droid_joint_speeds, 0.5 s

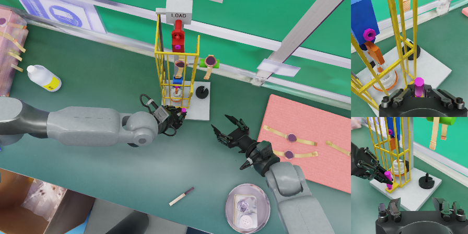R joints -3 15 -60 92 63 0 -26, 530 -237 116, 50 65 -57, 79 -61 0, 64. L joints -5 -70 68 -87 -98 25 -44, 545 -99 61, 54 -34 -77, -53 -85 0, 17. Camera 295 -137 997, 23 7 -97, 28 -96 0

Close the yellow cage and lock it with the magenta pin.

[0.00, 0.00, 0.00, 0.00, 0.00, 0.00, 0.00, 0.27, -0.04, -0.02, 0.11, 0.03, -0.03, -0.09, 0.04, 1.00]
